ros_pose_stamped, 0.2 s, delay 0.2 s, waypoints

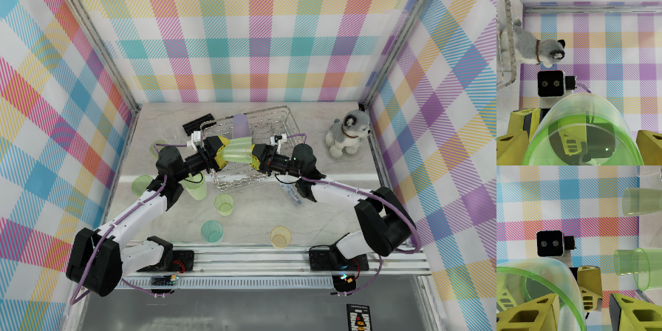R 294 6 252, 35 94 -2, -2 -1 -100, 31. L 292 74 291, 50 -86 -1, 1 -1 100, 66. Camera -161 -1 960, 50 1 -86, 0 -100 -1
right_pose: {position: {x: 0.2936, y: 0.0063, z: 0.2525}, orientation: {x: -0.702, y: 0.132, z: -0.117, w: 0.690}}
right_gripper: {position: 0.0313}
left_pose: {position: {x: 0.2916, y: 0.0742, z: 0.2909}, orientation: {x: 0.687, y: 0.188, z: 0.181, w: 0.678}}
left_gripper: {position: 0.0661}

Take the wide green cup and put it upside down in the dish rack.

right_pose: {position: {x: 0.2835, y: -0.0138, z: 0.2517}, orientation: {x: -0.704, y: 0.120, z: -0.105, w: 0.692}}
right_gripper: {position: 0.0320}
left_pose: {position: {x: 0.2933, y: 0.0801, z: 0.2840}, orientation: {x: 0.712, y: 0.183, z: 0.169, w: 0.656}}
left_gripper: {position: 0.0257}
